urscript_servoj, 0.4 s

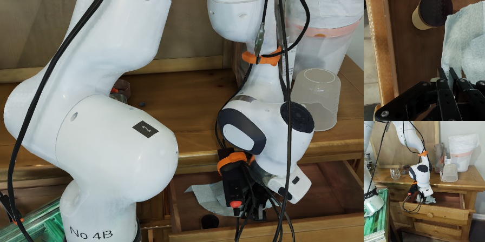R joints 15 31 -12 -144 81 160 -37, 370 -4 -147, 1 25 -97, 60 77 21, 9. Camera -187 -390 604, 54 60 -58, 74 -67 0
servoj([0.2628, 0.5368, -0.2172, -2.5194, 1.4100, 2.7937, -0.6544])
rq_move(229)

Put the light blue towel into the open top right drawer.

servoj([0.2627, 0.5368, -0.2166, -2.5194, 1.4101, 2.7941, -0.6563])
rq_move(185)
